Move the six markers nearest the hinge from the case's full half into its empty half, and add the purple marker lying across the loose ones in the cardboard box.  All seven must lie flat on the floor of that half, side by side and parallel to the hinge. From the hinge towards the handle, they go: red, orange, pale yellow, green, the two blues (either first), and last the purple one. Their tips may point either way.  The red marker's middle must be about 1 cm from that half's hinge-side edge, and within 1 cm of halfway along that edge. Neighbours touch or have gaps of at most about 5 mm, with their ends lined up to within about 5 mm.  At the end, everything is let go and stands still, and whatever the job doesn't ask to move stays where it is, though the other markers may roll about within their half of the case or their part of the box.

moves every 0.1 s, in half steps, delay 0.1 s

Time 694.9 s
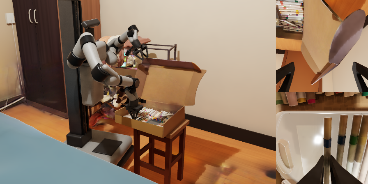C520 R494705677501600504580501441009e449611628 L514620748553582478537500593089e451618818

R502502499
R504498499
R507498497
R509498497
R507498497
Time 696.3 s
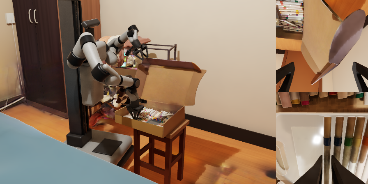C520 R496705676502600503581500441014e449610628 L514620748553582478537500593089e451618818

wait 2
R497494499
R497486497
R502472499502504499500
R506464498502508499500
R524458502503512497500
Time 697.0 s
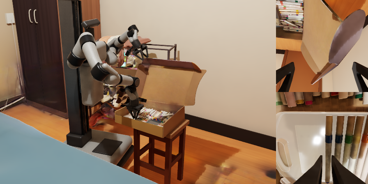C520 R496701676503600505580501440014e449609627 L514620748553582478537500593089e451618818

R539458501502514495500
R555464503504516492510
R562472505504516494510
R542486504503512497506
R541492506503512497500
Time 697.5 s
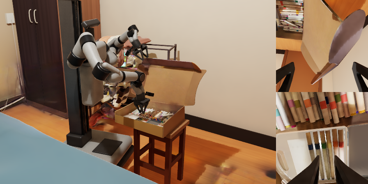C520 R509692677511599508572498431023e451609628 L514620748553582478537500593089e451618818

R551492506505516496500
R560488507505516496500
R561490509505516496500
R564496510507516495500
R564496510506516493500e529506527
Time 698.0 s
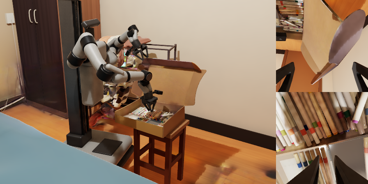C520 R524690678516598510562498422023e457612633 L514620748553582478537500593089e451618818

R566496512506518493500
R573494513506518493500
R561494514506514493500
R550500513506512493500
R548504508504512494500
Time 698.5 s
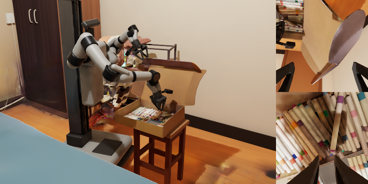C520 R539690681522597512551499414023e463614640 L514620748553582478537500593089e451618818

R544502505505510496500
R535502508503508497500
R531504508503508497500
R526504505503506497500
R518504504503506497500
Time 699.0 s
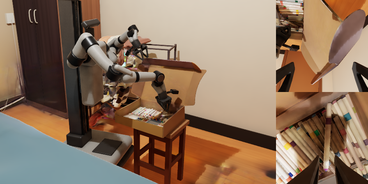C520 R547691681527596512545499411023e467615646 L514620748553582478537500593089e451618818

R513502501
R511506500
R508510499
R507510502502504499500
R507512502
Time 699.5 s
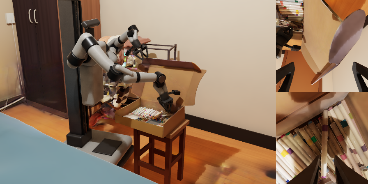C520 R550692681528595513543499410023e468616648 L514620748553582478537500593089e451618818

R504510500
R504504499e499514503
Re498512501
R497504503
R495502504
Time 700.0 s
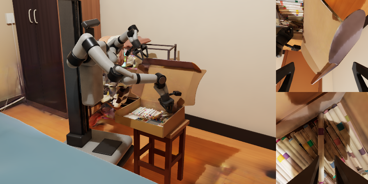C520 R551694680529595512541499409023e468618648 L514620748553582478537500593089e451618818

R495500504
R495500504
hold
hold
hold
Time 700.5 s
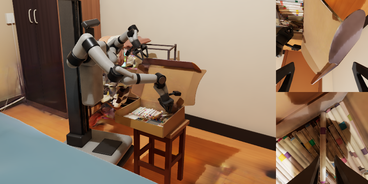C520 R551694681528595513542500409023e468619649 L514620748553582478537500593089e451618818

hold
R500510504
R498518507
R501518508
R503518501
R504516499
R504514500
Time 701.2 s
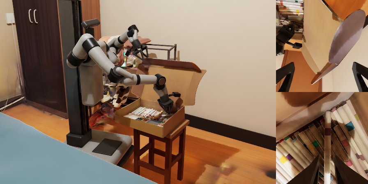C520 R550697683528595513542500409023e468620650 L514620748553582478537500593089e451618818

R504512500
R504512499
R504514500
R504510499
R502506499
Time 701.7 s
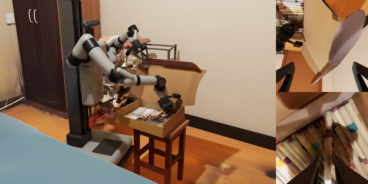C520 R550699683528595513542500409023e469621651 L514620748553582478537500593089e451618818

Re498510501
R504502499
hold
hold
hold
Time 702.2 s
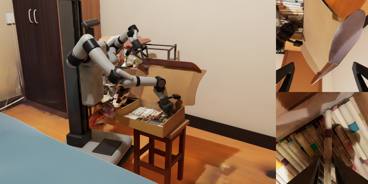C520 R550700683528595513542500409023e468622651 L514620748553582478537500593089e451618818

R503498501500500500483
R502498499500500500483
R497490497500500500492
R491482493
R488470492
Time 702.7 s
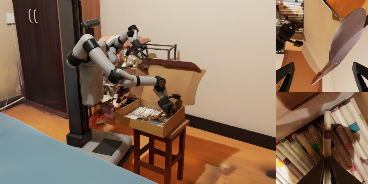C520 R550698684528595514543500410009e467622649 L514620748553582478537500593089e451618818

R485464488499498498500
R464472490499492498491
R439486486500488500491
R420502481499484503491e445514439
R417508478499484503491e442512441
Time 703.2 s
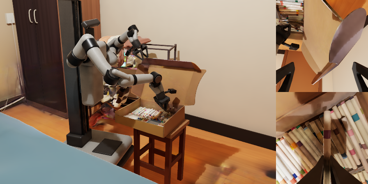C520 R541691683529594517550500414009e461621640 L514620748553582478537500593089e451618818

R435508481498488501491
R436508483498488501491
R431504487502486499491
R424504492502484499491
R425506481500484500491
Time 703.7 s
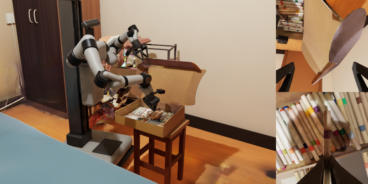C520 R523692681526594521561501421009e449620629 L514620748553582478537500593089e451618818

R426504485501484497491
R428502484501484497491e441482462
R456502486499490498491e462494478
R452508490500490500491
R438508493502486499491
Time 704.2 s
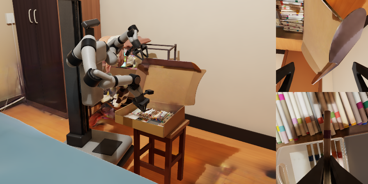C520 R509692679525593525571500430009e437615621 L514620748553582478537500593089e451618818

R433510491501486502491
R447508483499490498491
R456504491500488496491
R451506495502490499491
R474504493
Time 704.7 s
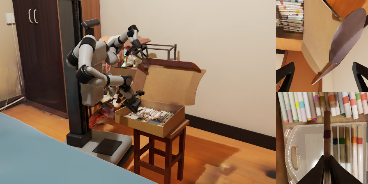C520 R494695678522593529578501438009e430610617 L514620748553582478537500593089e451618818

R488508496499496498491
R487516500499494498491
R481520501
R486516497500498500491
R492516496
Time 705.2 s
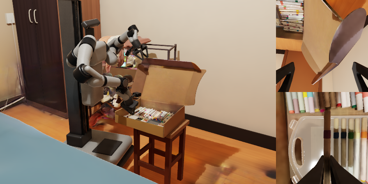C520 R491697678522593529581499441009e427609617 L514620748553582478537500593089e451618818

R494516500
R497518497
R497516499
R498516501
R497512503
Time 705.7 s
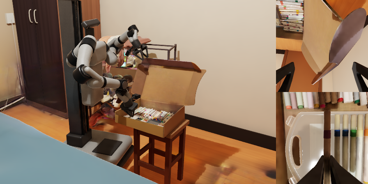C520 R491699677522593529580499441009e427610617 L514620748553582478537500593089e451618818

R496510501
R498506501
R498506501
R496504501
R496504500
R497504499
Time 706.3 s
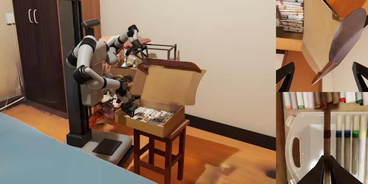C520 R490700678522593529581500441009e427611617 L514620748553582478537500593089e451618818

hold
hold
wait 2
R501506497
R502512495
R500514496
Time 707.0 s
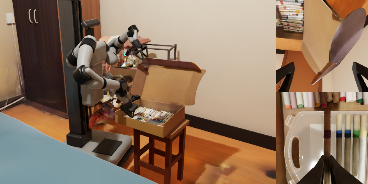C520 R491702677522593529580499441009e427611617 L514620748553582478537500593089e451618818

R498510501
R500508504
R499510503
R499508503
R499508503
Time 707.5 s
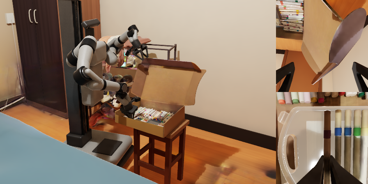C520 R491704676522593529580499440009e427612617 L514620748553582478537500593089e451618818

R501506504
R499504503
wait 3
R501498504
R502498506
R502498506
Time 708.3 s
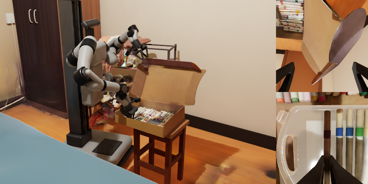C520 R491705677522593529581500441009e427613617 L514620748553582478537500593089e451618818

hold
hold
hold
R500500500500500500514
R500500500500500500506
hold
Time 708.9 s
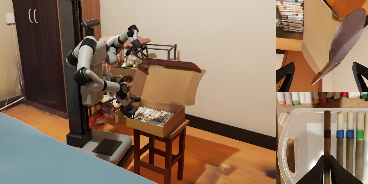C520 R491705677522593529581500441017e427613617 L514620748553582478537500593089e451618818

hold
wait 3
R499492498
R499486496
R497480499493500505500
R494474502487500511500
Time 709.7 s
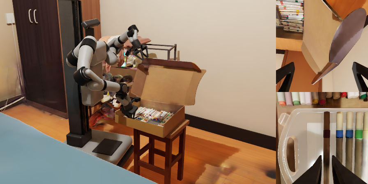C520 R490704676520594527580500441015e429614618 L514620748553582478537500593089e451618818

R496478517480498516491
R499484526474498516491
R501496525472498517500
R501504519477498517505
R499508513484500514500
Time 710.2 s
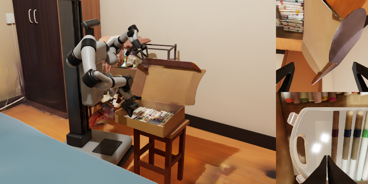C520 R488702680505600506581500442001e439618623 L514620748553582478537500593089e451618818

R499508509493500505500
R501510502
R499512496
R499514496e507488502
R500514500e509488501
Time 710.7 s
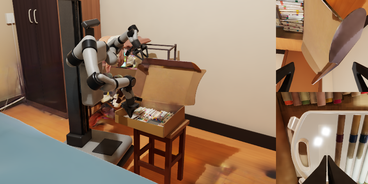C520 R488704681502600503581500442002e443622626 L514620748553582478537500593089e451618818

R503504497
R509498501
R504498500
R504498500
hold
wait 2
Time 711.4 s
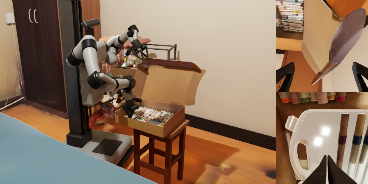C520 R488705681502600503581500442002e443621627 L514620748553582478537500593089e451618818

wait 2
R503500497
R505500496
R510500492
R512500491
R514500491
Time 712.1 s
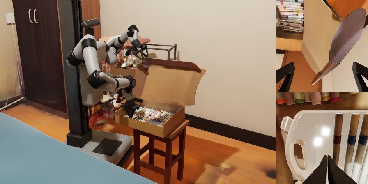C520 R489705679502600503581500441002e444619626 L514620748553582478537500593089e451618818

R514502491
R514502491e511478502
R514500491e511476502
R511498494
R507498497
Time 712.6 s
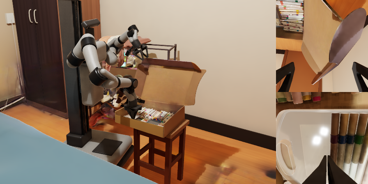C520 R493705677503600502581499441002e446616627 L514620748553582478537500593089e451618818

R503502497
R506502493
R507502495
R507500495
hold
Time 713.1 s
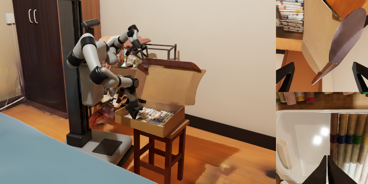C520 R494705676502600503581500441002e447614627 L514620748553582478537500593089e451618818

Re505490502
Re505492502
hold
hold
hold
